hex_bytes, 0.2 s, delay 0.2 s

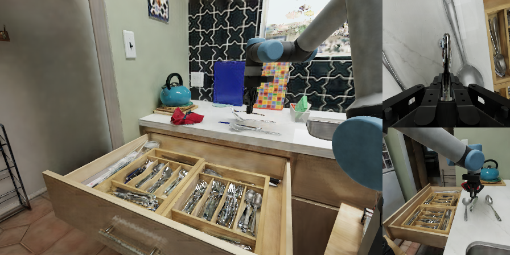R 275 207 854, 0 100 0, -63 0 -78, 10. Camera 301, 0 33 94, 100 1 0

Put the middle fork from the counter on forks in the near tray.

8FEB0982D7FD80495DFFF
